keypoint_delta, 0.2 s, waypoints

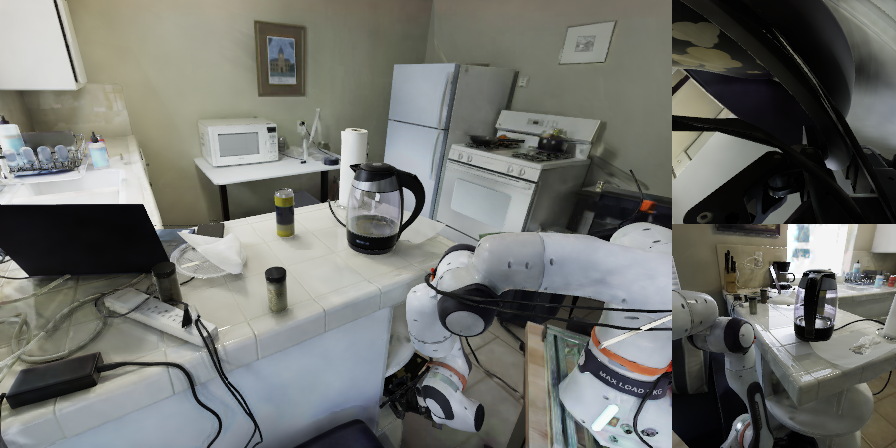R 205 1000 788, -59 52 61, -27 58 -76, 19. Camera 1044, 1 42 91, 100 -3 0

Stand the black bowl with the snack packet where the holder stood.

R500501499498505494503495506
